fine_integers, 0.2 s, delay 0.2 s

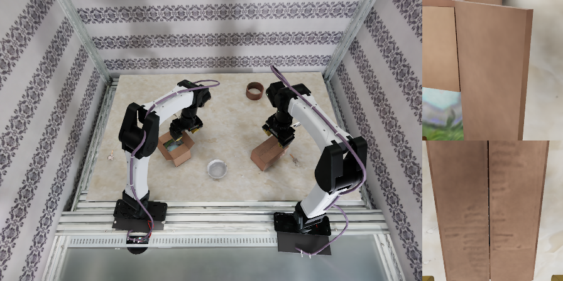R 275 -192 154, -2 -1 -100, -74 -67 2, 51. L 308 167 90, -11 21 -97, 66 -71 -23, 69. Camera -193 -7 925, 50 6 -87, 9 -100 -2
27481,-19158,15366,28595,-12685,-188,5117,30785,16651,8986,-27061,-10498,453,6942

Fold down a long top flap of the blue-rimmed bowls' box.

27501,-19160,15371,28576,-12682,-184,5244,30414,17114,8604,-26454,-10518,672,6981
